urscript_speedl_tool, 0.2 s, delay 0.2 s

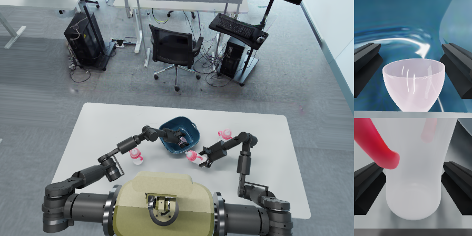R 155 1211 440, -62 78 -10, -2 11 99, 63. L 71 1248 604, 72 67 15, 27 -8 -96, 66. Camera 1289, 0 85 53, 100 -1 0

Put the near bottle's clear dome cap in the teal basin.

speedl(in_tool([0.000, 0.000, 0.000, 0.00, 0.00, 0.00]), a=5) # right
rq_move(181) # right
speedl(in_tool([0.001, 0.000, -0.033, 0.00, 0.00, 0.00]), a=5) # left
rq_move(33) # left
